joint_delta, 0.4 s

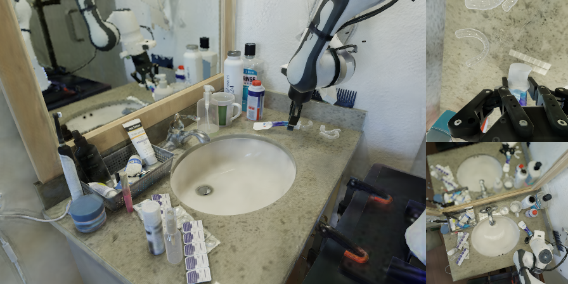R joints -31 26 -2 -135 -3 174 -55, 478 -300 39, 19 -14 -97, -39 90 -20, 35. Camera 112 573 503, 55 -66 -51, -77 -64 -1

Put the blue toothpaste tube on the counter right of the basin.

R483529516520501519487465
